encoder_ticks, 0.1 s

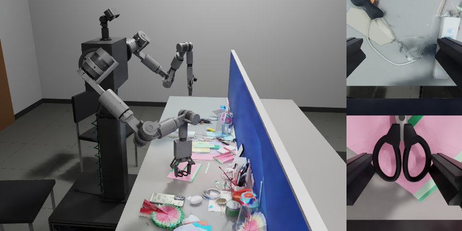R joints 135 -70 -126 -75 45 98 -70, 405 -262 23, 0 1 -100, 89 45 0, 61. L joints 49 68 -82 -111 -48 138 -51, 409 469 269, 4 -1 -100, 1 -100 1, 74. Camera 504 -1778 917, -9 93 -34, 100 10 0
3583,1250,613,1192,2564,3158,1254,61,2600,2821,1110,783,1506,3616,1473,74

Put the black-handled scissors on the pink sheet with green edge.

3577,1246,607,1207,2560,3140,1248,25,2600,2821,1110,783,1506,3616,1473,74
